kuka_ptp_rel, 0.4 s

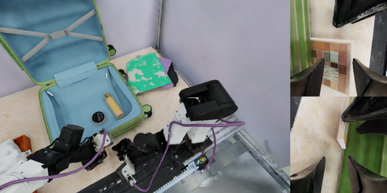R joints 73 88 12 50 4 -60, 138 7 51, 31 84 -44, 60 19 78, 40. L joints -48 72 37 -24 21 35, 154 75 73, 5 -60 -80, -100 -4 -4, 47. Camera -114 3 753, 52 -29 -80, -49 -87 0

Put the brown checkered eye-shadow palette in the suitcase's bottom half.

R: PTP_REL {A1 -0.17, A2 7.49, A3 4.35, A4 3.06, A5 -0.18, A6 0.02}
R: GRIP(40.2)
L: GRIP(45.5)
